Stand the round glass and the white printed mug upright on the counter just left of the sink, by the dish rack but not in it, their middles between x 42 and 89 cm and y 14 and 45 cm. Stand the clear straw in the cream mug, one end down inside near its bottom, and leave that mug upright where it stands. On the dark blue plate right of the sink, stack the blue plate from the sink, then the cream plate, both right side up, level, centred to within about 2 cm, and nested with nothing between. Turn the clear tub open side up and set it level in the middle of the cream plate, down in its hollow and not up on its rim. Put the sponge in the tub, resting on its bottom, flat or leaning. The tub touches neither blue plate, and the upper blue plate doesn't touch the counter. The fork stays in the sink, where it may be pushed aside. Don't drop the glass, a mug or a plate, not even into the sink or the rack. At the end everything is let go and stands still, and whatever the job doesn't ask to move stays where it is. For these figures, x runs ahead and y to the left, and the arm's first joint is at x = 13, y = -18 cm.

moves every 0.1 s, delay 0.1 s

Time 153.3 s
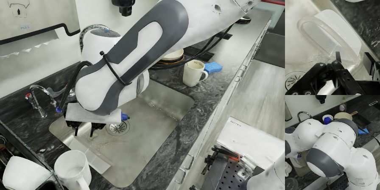C540 R461623347471595488407469478043e570496322

R509495511498475512492
R509496510498475511492
R509499508497475510495
R507500507497475509500
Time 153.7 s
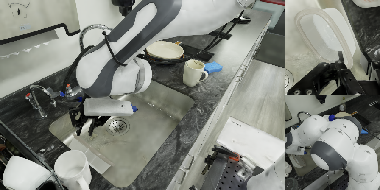C540 R462623347466591476420458456035e571496327

R504501507496475509500
R500502508495475510500
R498503508495475510500
R497504509495475510500
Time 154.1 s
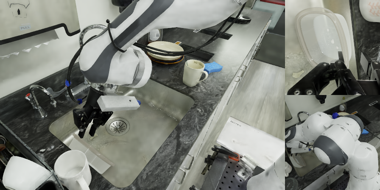C540 R463623345467586462438450439035e571497332

R497503510496483508500
R497501511498491505500
R498500510499496503500
R499499509
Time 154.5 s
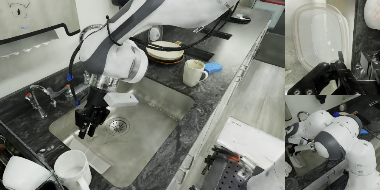C540 R462624346469583455450445433035e570500336

R500498509
R502498511
R503499510
R503500508
